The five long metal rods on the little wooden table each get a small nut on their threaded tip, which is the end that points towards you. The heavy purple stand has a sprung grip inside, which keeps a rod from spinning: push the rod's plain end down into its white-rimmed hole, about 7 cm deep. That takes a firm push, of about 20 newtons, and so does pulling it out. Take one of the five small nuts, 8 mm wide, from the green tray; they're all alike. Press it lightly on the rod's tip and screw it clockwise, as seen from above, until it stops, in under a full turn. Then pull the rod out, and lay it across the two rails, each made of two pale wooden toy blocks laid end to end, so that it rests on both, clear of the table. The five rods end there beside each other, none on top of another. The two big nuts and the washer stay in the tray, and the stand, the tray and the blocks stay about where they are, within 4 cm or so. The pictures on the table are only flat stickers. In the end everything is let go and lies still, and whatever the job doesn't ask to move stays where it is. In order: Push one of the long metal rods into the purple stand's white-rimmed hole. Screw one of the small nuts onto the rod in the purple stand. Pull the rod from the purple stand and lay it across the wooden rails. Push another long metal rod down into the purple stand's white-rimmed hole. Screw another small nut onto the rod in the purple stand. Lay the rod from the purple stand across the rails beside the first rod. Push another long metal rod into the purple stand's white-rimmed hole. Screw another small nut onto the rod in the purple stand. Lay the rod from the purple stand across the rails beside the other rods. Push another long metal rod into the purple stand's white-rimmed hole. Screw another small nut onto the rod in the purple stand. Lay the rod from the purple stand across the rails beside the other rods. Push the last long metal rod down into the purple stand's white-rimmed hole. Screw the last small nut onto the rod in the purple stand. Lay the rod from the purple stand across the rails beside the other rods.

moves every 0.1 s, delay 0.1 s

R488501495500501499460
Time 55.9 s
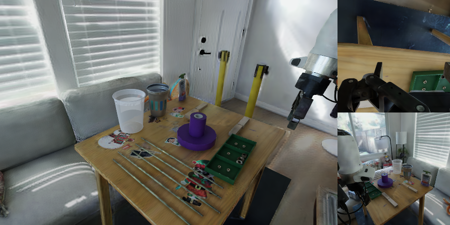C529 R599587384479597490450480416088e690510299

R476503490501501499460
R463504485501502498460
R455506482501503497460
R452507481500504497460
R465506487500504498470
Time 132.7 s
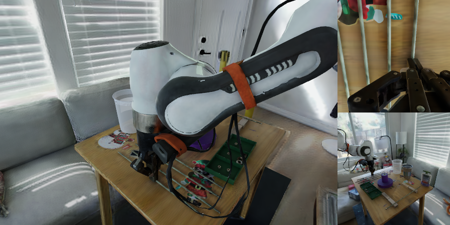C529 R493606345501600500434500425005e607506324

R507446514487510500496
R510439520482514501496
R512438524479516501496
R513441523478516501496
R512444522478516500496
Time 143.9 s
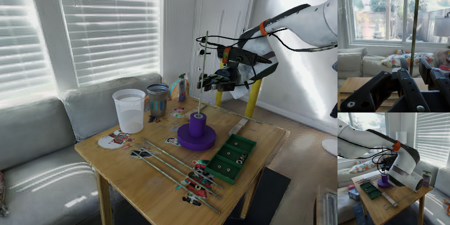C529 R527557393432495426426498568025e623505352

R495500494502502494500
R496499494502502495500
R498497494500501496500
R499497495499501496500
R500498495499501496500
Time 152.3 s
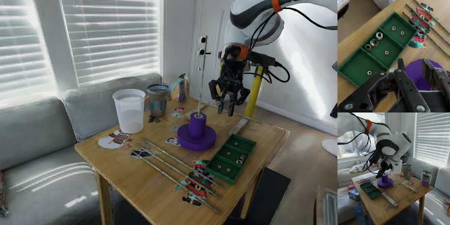C529 R547578385483578440403476497032e635497338

R511511473520487501500
R510513473519487501500
R510515473519487501500
R509517474519487501500
R510519475519487501500
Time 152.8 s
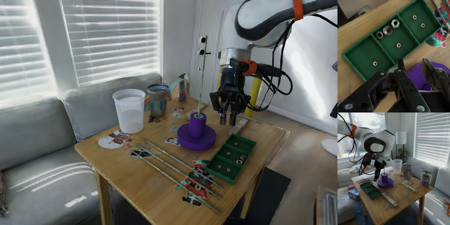C529 R548585380495593464406484471032e643495331

R510520475520487501500
R510519476518489501500
R510517478515491501500
R510514480512494501500
R510508484507498501500
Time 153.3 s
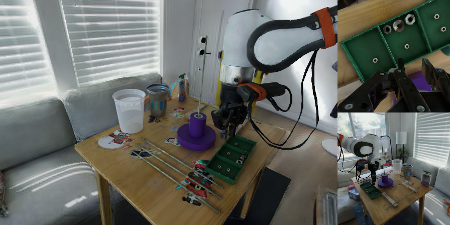C529 R548594376501599489414495450032e649495326

R509506487505501501500
R508505489503502502500
R507505490502502502500
R507506490502502501500
R506507490502503501500
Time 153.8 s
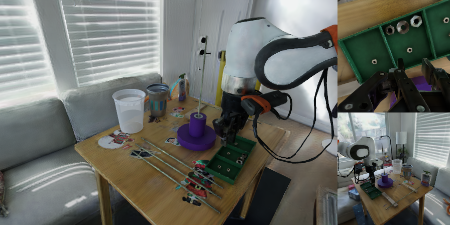C529 R549598375501600498417500444032e650495324

R506506489502503501500
R506503489501504501500
R506501490500504501500
R506498491499505501500
R506498491498505501500
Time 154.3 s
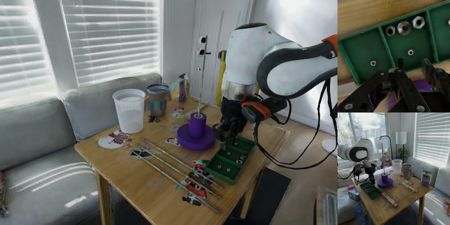C529 R549600374501600502418502442032e650495324

R506497491498505501500
R506497491498505501500
R506497491498504501500
R505497492498503501500
R504498494
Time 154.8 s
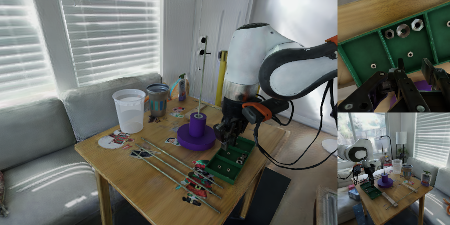C529 R549600373501600502417502445032e651495323

R503499497
R501500498
hold
hold
hold
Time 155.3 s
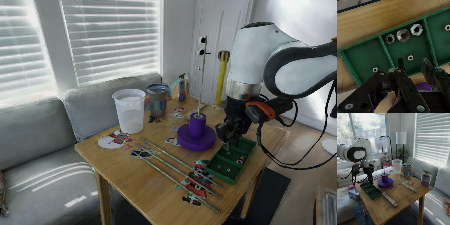C529 R551599372500600501416500446032e654495323

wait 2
R499500501
R498500502
R499504501500499500485
R499507501500498500485
R499511501500498500488
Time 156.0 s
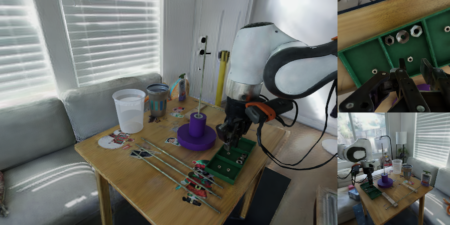C529 R551600372500600500416500447024e653495323

R499513501
R498513501
R497513502
R497513502501498502500
R497512502501498502500
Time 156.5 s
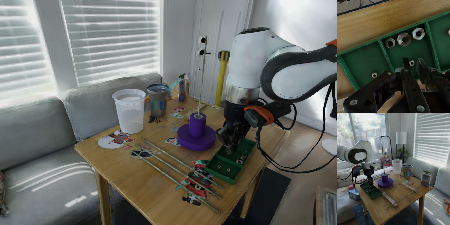C529 R551603371502600499416501446017e652495324

R498511502501498502500
R498508502501498502500
R498506502501498502500
R497504502501498502500
R497504502
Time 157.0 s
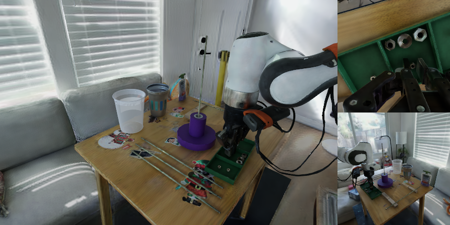C529 R551605371502600499416502446017e651495324

R497504502
R498503502
R499502501
R500501501
hold
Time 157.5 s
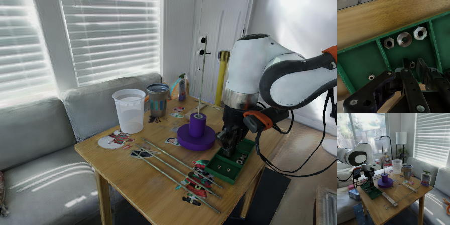C529 R550606372500600500417500444017e651495324

hold
hold
hold
R500500500500500500483
R500500500500500500483
R500500500500500500487
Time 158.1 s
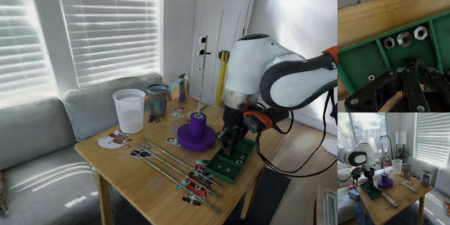C529 R550606372500600500417500444007e651495324

R500500500500500500493
R500500500500500500493
R500500500500500500493
R500487500
R500475500
R500460501500491500493
R501449501500483500493
R501444500500477499493
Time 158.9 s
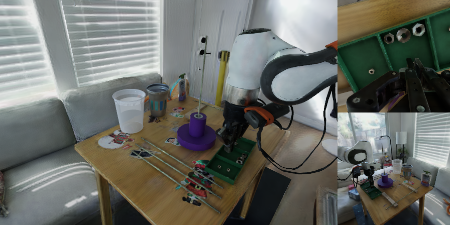C529 R550601372499600500420500441007e652495324

R501445500500475499493
R501447500500473498493
R501449502500473498493
R501450503500472498493
R501450503500472498493
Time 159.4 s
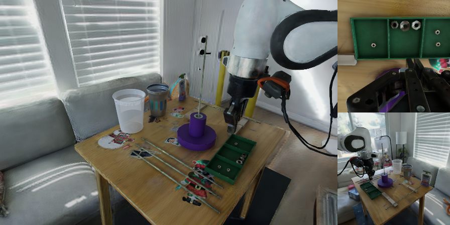C529 R549583372498600500443499418007e658495323

R501449503501472498493
R501449503501472497493
R501449504501472497493
R501449505502472497493
R500449506502472498493
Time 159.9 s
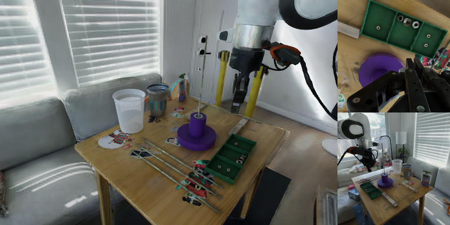C529 R548564372498600498479498402007e659495324

R499450507502472497493
R498450508502473497493
R497450509503473497493
R494450511503473497493
R493450512503472496493
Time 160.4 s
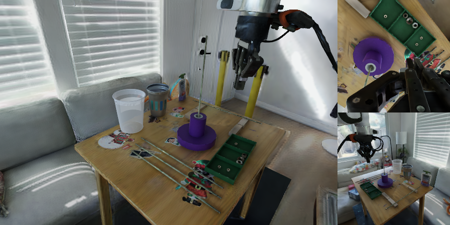C529 R548548373496600498512498401007e658495325

R491450514503472496493
R488449515503473496493
R484448518503473496493
R481447519503473496493
R477446521502473496493
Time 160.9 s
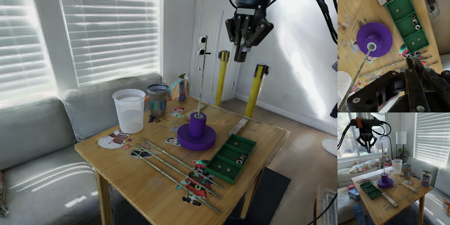C529 R546531376497600499546500411007e650495328

R473446522501473497493
R468454524501476497493
R465464524501479497493
R471478519501486497493
R473491518501491497493
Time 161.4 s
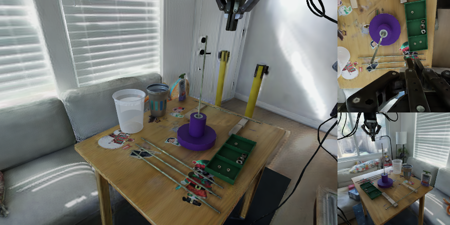C529 R539514384497600499572501430007e632497332

R476499518501494497493
R479501517500496498493
R484500513500497498493
R487501511
R489501508
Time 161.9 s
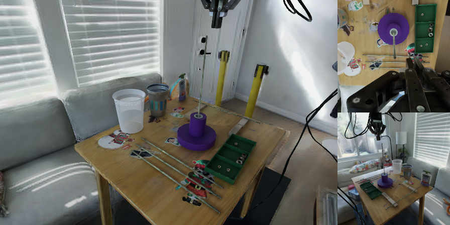C529 R531514389499600500577501436007e619502336

R490501507
R491502507499499499493
R492502507
R492503507
R493503506
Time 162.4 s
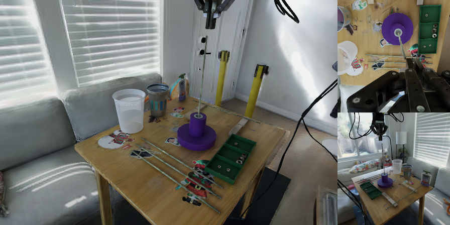C529 R528515392499600500578501438007e614504339

R495502504
R497501502
hold
hold
hold
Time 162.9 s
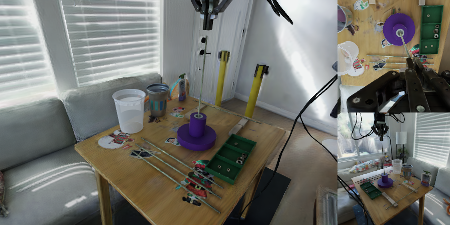C529 R527516393500600500578500438007e611506340

hold
hold
hold
hold
hold
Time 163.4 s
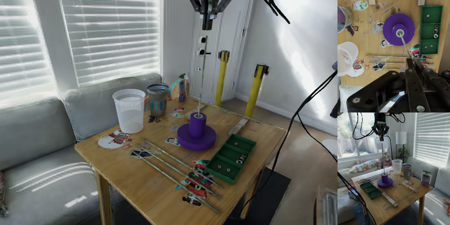C529 R526516393500600500578500438007e610507341

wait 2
R501503499
R502506498
R502506498
R501507498
R501506498
R501505498
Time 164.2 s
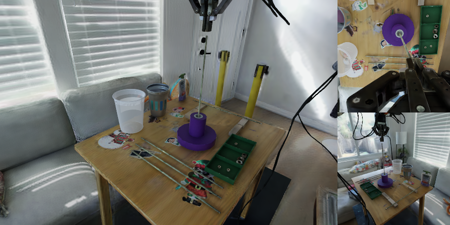C529 R526517393501600499578499438007e610507341

R501504497
R501504497
R501503497
R501504497
R501504497
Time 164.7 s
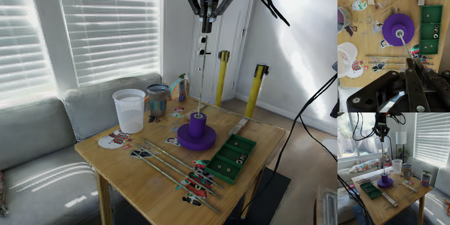C529 R526518394501600499578499437007e610507341

R501504497
R502503497
R502503497
R502503497
R501503497
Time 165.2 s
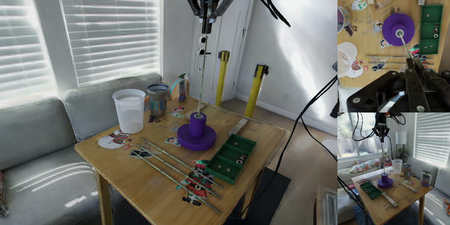C529 R526518394500600499578499438007e611506340

R503505497
R504507498
R503510499
R502511501
R501512501
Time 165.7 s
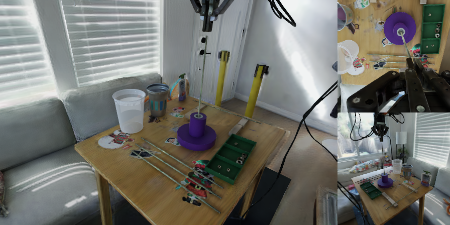C529 R526517392498600500579501439007e614504339

R501512501
R501512501
R501510501
R501509501
R501508502
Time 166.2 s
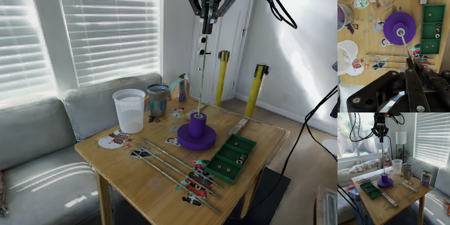C529 R526518392498600500579501439007e615503338

R501508502
R500508502
R500507501
R500505500
R500503499
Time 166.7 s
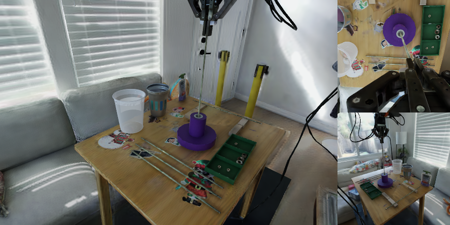C529 R527520393500600500579500438007e615503338

hold
hold
hold
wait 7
R500502500500522500493
R500502500500545500493
